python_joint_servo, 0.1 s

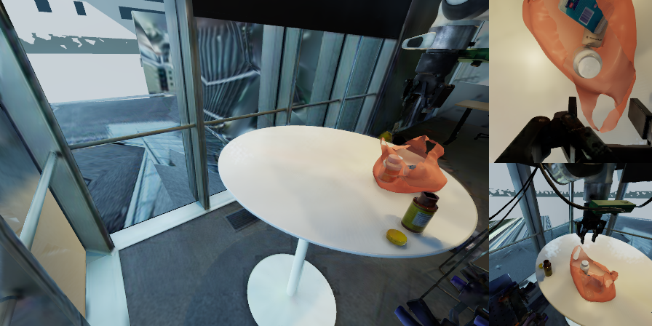R joints 34 6 -54 -116 6 119 -81, 535 -175 239, 1 2 -100, -85 52 0, 56. Camera 303 562 392, 74 -47 -49, -53 -85 2
arm.servo_j([0.592, 0.107, -0.940, -2.024, 0.102, 2.069, -1.408])
arm.gripper.move(0.056)

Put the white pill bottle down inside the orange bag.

arm.servo_j([0.609, 0.093, -0.943, -2.038, 0.059, 2.069, -1.359])
